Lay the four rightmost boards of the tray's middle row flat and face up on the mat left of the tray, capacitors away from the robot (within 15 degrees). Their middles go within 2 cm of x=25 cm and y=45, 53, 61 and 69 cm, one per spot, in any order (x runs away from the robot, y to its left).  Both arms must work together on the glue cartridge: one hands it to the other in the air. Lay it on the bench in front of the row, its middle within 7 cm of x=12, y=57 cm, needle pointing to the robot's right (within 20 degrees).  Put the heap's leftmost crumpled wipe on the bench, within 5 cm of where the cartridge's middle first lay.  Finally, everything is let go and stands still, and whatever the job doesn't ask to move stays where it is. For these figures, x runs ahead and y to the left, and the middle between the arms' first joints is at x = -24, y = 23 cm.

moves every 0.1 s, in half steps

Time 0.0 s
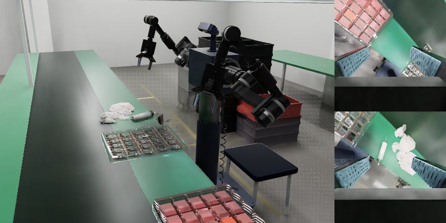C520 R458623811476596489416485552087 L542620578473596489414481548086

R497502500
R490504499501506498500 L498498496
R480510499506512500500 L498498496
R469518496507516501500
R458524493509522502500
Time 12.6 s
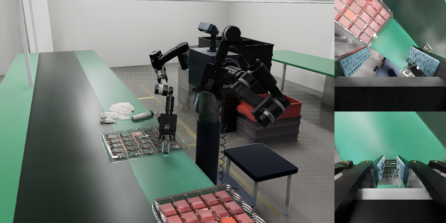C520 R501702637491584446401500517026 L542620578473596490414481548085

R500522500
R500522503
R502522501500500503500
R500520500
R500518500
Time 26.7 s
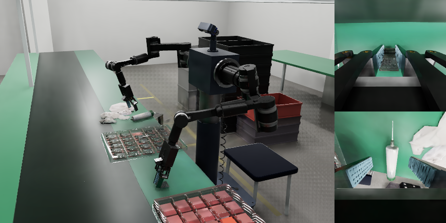C520 R441691782526594523435499576078 L490711569469594488466500594026

L500506503500500500514
L500502500500502500509
L500500500500500500506
hold
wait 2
L500482500
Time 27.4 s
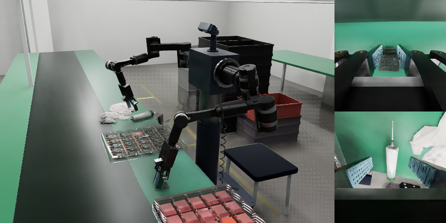C520 R441691782526594523435499576078 L490711569468594488466500594035

L500464500
L493446523
L487432542
L485438551
L485448556
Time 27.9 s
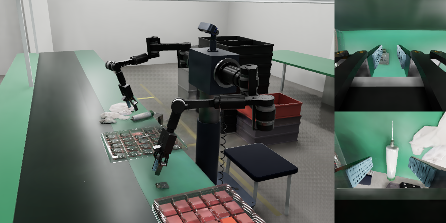C520 R441691782526594523435499576078 L488696578469594488466500594035

L491472532
L496492507
hold
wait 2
L497500503
L487504515
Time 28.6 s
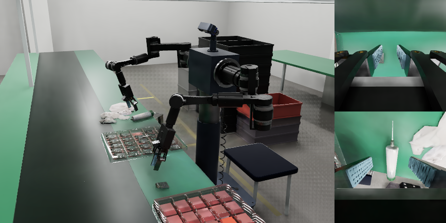C520 R441691782526594523435499576078 L486694581469594488466501594035

L475508531
L464510551498502499500
L455514570
L449516586498504499500
L446516601496504499500
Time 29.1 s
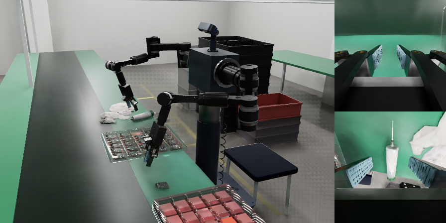C520 R441691782526594523435499576078 L477697596469594488467502594035

L446514620
L449514631497504500500
L454512641497504503500
L460508649499504504500
L471506652499504504500
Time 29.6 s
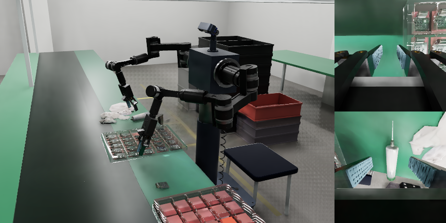C520 R441691782526594523435499576078 L463700634467593485467503594035

L479502652499504504500
L489500647499504507500
L495498636499502507500
L502496619500502506500
L507494599
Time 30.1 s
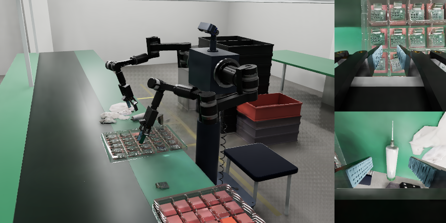C520 R441691782526594523435499576078 L461700669462591486468502595035

L506496572502502504500
L504498544
L502498515
hold
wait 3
L500506497500498500500
